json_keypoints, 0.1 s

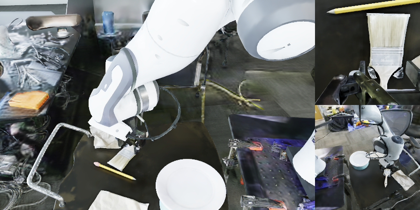R 557 -130 32, 0 0 -100, 89 -46 0, 67. Camera 406 464 633, 7 -82 -57, -100 -8 0
{"arm": {"points": [557.5, -129.7, 151.7, 518.8, -109.8, 31.7, 595.8, -149.7, 31.6]}}

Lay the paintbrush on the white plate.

{"arm": {"points": [560.1, -133.6, 130.4, 521.1, -114.4, 10.4, 598.4, -154.2, 10.4]}}
